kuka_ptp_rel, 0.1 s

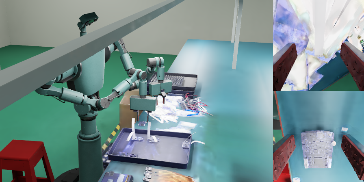R joints 148 -126 40 52 28 -111 147, 375 0 23, 1 0 -100, 99 14 1, 53. L joints -120 -104 130 -101 -12 133 -8, 421 216 56, 0 1 -100, -67 -75 -1, 47. Camera 942 -1678 852, -32 88 -34, 94 34 0

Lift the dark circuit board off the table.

R: PTP_REL {A1 -0.18, A2 0.10, A3 -0.05, A4 0.09, A5 -0.09, A6 0.10, A7 -0.09}
R: GRIP(51.9)
L: GRIP(47.1)
